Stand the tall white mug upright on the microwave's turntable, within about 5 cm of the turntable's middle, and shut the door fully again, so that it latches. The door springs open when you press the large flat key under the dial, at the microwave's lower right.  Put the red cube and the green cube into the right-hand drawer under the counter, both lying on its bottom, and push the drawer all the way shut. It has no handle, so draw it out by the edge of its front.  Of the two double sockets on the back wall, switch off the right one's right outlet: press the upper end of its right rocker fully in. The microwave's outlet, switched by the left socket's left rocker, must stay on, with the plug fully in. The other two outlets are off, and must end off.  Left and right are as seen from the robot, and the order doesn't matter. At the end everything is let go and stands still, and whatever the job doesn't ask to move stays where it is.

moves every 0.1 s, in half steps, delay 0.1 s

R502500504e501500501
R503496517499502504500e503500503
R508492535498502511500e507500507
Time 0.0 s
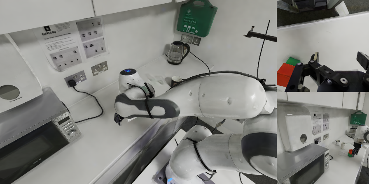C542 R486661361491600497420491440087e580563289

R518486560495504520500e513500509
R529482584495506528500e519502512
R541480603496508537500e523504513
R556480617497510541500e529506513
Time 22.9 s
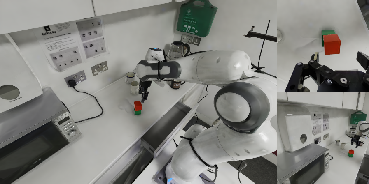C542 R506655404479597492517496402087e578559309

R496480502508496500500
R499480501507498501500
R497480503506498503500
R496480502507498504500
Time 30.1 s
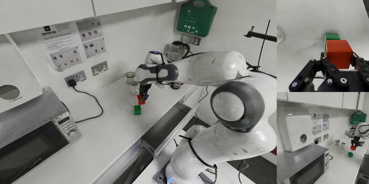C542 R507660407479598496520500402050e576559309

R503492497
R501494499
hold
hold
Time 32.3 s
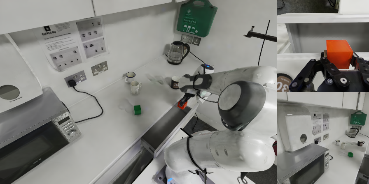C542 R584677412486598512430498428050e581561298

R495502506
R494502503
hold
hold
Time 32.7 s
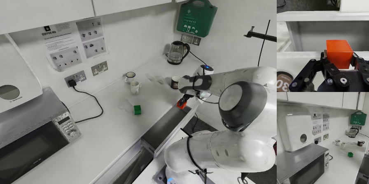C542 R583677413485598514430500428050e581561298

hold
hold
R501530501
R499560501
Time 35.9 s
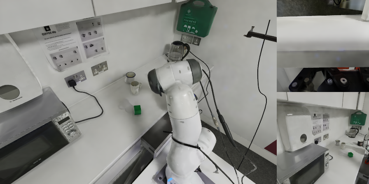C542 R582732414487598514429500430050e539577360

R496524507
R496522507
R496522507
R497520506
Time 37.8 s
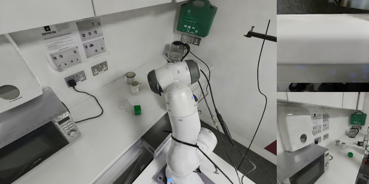C542 R581735415485598514430500429053e539580363

R501500499500500500515
R504496501500500500506
R503492503
R503490503
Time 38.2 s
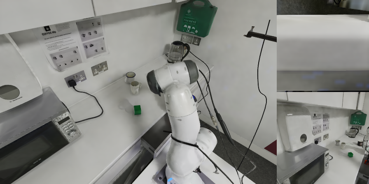C542 R581737415485598513430499428072e539581364

R503492503
R503492500
R503492500
R500494500
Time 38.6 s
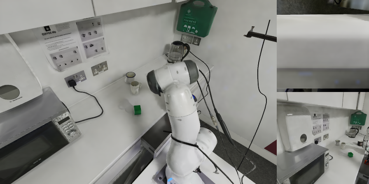C542 R581736415485598514430500428072e539581364

R497494497
R496466499
R496438496
R494396495
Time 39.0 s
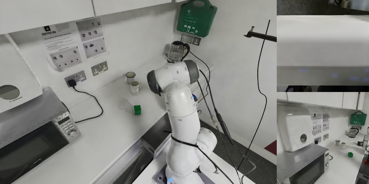C542 R582735416486598513431500428072e540579362

R490364490
R487342485503504503500
R481332482506504505500
R477332478507506507515e759410244
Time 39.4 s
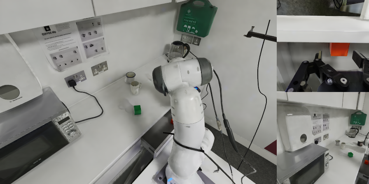C542 R586718416489599510432500427072e546569349

R472330477509506511515e757444231
R473362486512506511513e715468274
R486334495514506508500e682490259
R492354500517506508500e634500299
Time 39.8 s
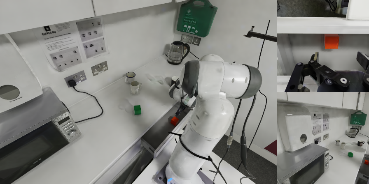C542 R584704413488599507432496427087e566560328

R497336500516506506500e598514299
R497378497513506507500
R491424495507504504500
R490466496
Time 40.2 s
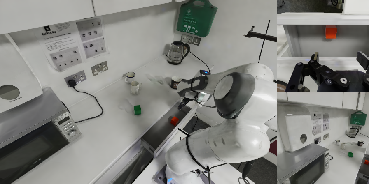C542 R585686413485598513431499428087e581560306

R490492496
R491504495
R496504496496502496500
R499504499
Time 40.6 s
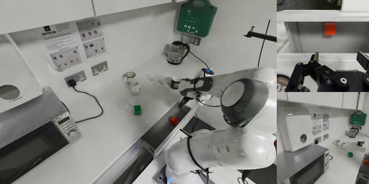C542 R584682413484597515431500428087e583561300

R503502500
R506502500
R506502500
R504500501
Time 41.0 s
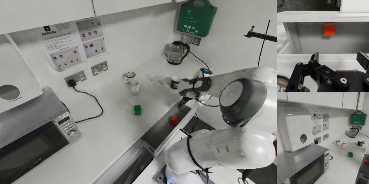C542 R583682412485598514430500428087e583561300

hold
hold
R502498504
R502498504
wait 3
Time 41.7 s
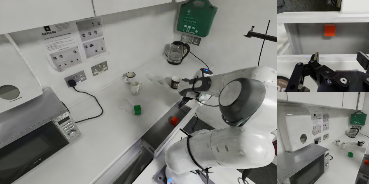C542 R584682412485598514430500429087e582561301

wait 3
R466492510500490500500e499498504
R385472530501460499500e489494520
R268444542501422499500e475490539
R291450535500430500500e477490536
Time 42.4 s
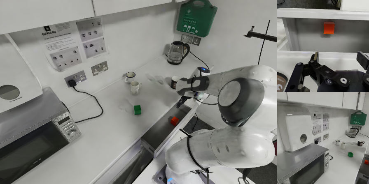C542 R581681413486598513433500426087e582561301

R219438512500410500500e465488544
R182438467499394501500e456488544
R252452464499414504500e464492533
R254456436499416504500e462492530
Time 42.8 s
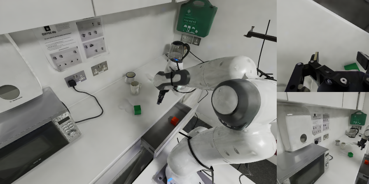C542 R540672416482598506471501404087e578559306

R322472439497434506500e467494521
R388482456497454506500e478496515
R444490478497474506500
R486498495499488504500
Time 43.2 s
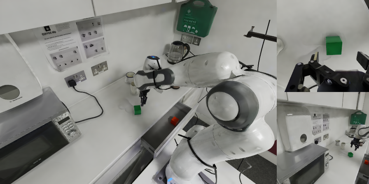C542 R506666406481598499509500400087e573558310

R500500503497494506500
R501500501497496506500
R501500501497496506500
hold
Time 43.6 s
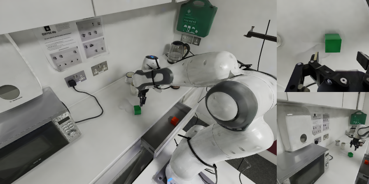C542 R505665406481598498512500401087e572558310

hold
R496528502500502500500
R489554500
R483574501
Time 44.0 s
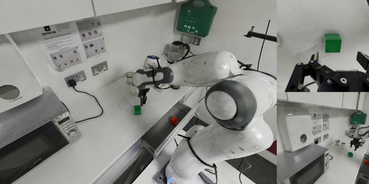C542 R505666406479598496513499401087e572558311

R480582501
R479578499503502500500
R482556499
R484544499
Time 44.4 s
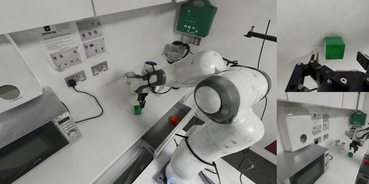C542 R503676406480598495512497401087e567558316

R487534499506502503500
R487532499506502503500
R489528498506502503500
R490526496506500503500
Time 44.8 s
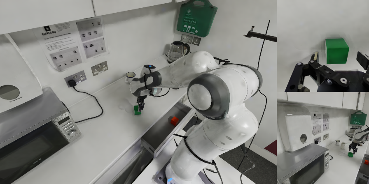C542 R502681406481598495511497401087e563558319

R491526498
R491526498
R491526498
R491520498
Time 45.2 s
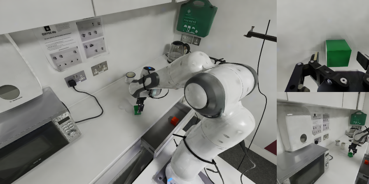C542 R502684406480598495512497401087e561558320

R493514496
R494508497
R494504497
R494504497
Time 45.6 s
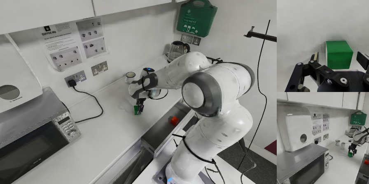C542 R501686406481598495512497401087e560558321

R494504497
R494504495
R497502494
R498498496
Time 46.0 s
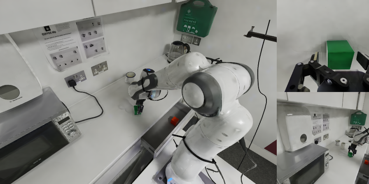C542 R501686406480598497512499401087e560558321

R500496497
R500494497
R500494497
R500494497
R500496497
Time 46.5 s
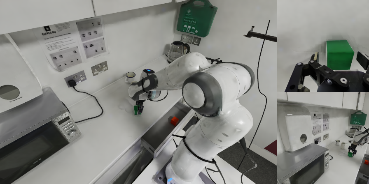C542 R501687406480598498512500401087e560558321

hold
hold
hold
hold
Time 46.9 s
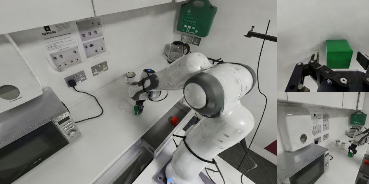C542 R500686406479598498512500401087e561558321

R500500500499502499460
R500500500499502499460
R500500500499502499460
R500500500499500499460
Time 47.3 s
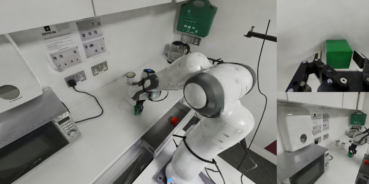C542 R500686406479598498511500401069e561558320

R500500500499500499460
R500500500500500500460
R500502500499500499460
R500502500499500499460
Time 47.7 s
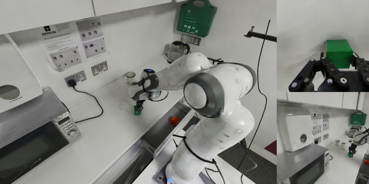C542 R500686406479598498511500401051e561558320

R500502500499500499460
hold
hold
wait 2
R501478501
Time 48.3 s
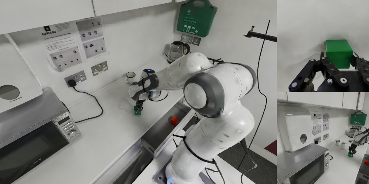C542 R500686405479598497511500401051e561558320

R500456503
R509422505
R514392508
R533372509
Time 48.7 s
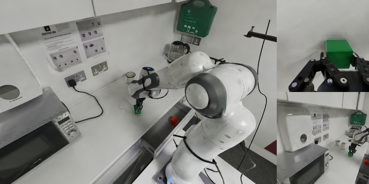C542 R500682406481598495511497401051e563558319

R548364509506500503490
R543398504506500503490
R530436500
R514472497
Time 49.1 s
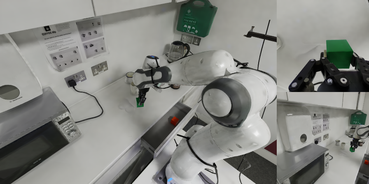C542 R505667407480598496511498401051e571558312

R506492497
hold
hold
hold
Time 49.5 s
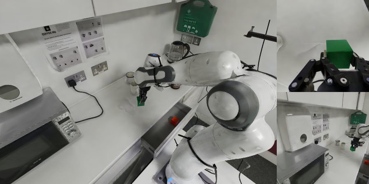C542 R506663407479598497511499401051e573558310

hold
hold
hold
hold
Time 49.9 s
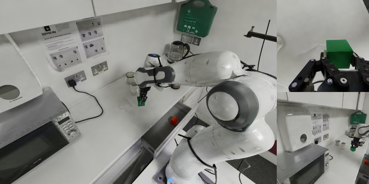C542 R507663407480598497511499401051e573558310

hold
hold
R531506526500510503490e497500506
R616524583499540504490e488498519
R746546640497578506490e479498538
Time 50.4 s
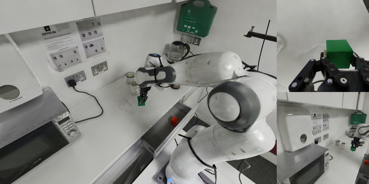C542 R507663407480598497510500401051e574558309

R721546623496568504490e479498540
R815562622494588503490e475498559
R713544579496560502490e475498553
R793550569499578499490e477500566
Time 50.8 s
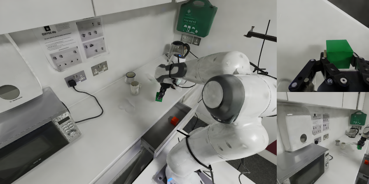C542 R547669424478597506470499405051e573558311

R706536549499556499490e480500557
R759540527498566496490e485502563
R724534511498556496490e490502558
R660526509498538496490e488502551
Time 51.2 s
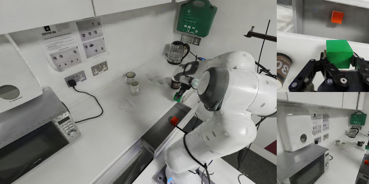C542 R584675428482598513440499420051e573558315

R587516512498520496490
R529508521499506499490
R507504525
R505504524
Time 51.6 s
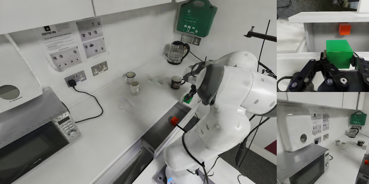C542 R599677426485598514430499429051e573558317

R504502522
R505502518
R505502513
R504502504
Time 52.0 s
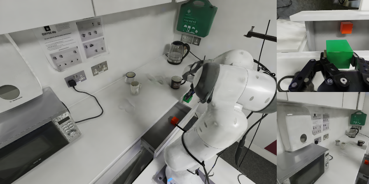C542 R599677429485598514429500429051e571559320

hold
R501498496
R500498494
R498496496
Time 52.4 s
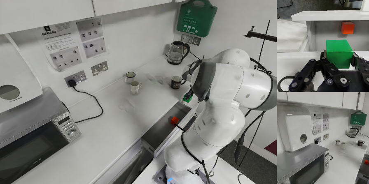C542 R599677430486598514430500429051e571559322

R497496494
R496496496
R494496495
R494496497
R496496496
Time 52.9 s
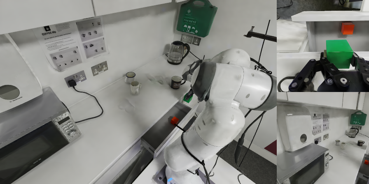C542 R600678429485598514430500429051e571559322

R496526499
R496556499
R499558499
R506580503
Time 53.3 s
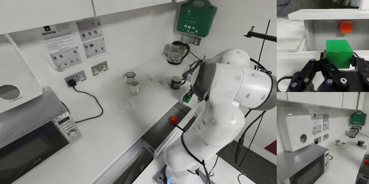C542 R598679429482597514430498428051e570559323

R510596507501500493490
R510610510501500490490
R516594506500502489490
R517600505498502487490
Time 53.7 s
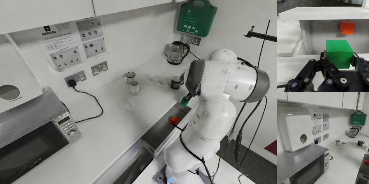C542 R596689429480597515430497428051e567560331

R516602506498500490490
R513610507500500492490
R517596505498500490490
R523602505497500489490
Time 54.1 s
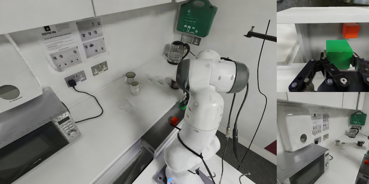C542 R595701429480597515430497428051e562563342

R523604508498502490490
R523614508498502490490
R523596505498502490490
R524596503497500492490
